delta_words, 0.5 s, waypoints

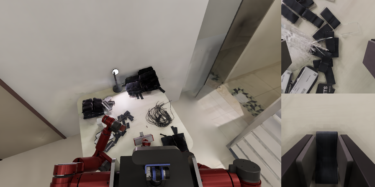R -24 1210 475, -13 87 48, 97 0 26, 22. L -201 1102 537, 19 94 29, 83 0 -55, 78. Camera 1232, -2 78 62, 100 3 0

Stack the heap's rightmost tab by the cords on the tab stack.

R up 14 away 1 tipaway 0 close 5 L tipaway 0 close 1
